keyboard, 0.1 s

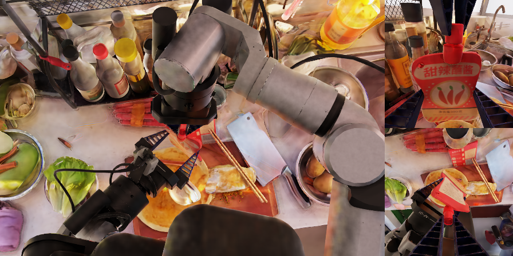R -21 804 173, -10 98 -17, 99 10 -1, 17. L -20 901 170, 67 18 72, 74 -9 -66, 80. Camera 1096, 0 98 22, 100 0 0

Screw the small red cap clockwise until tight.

R> k1 e12 l2 x3 L> x40
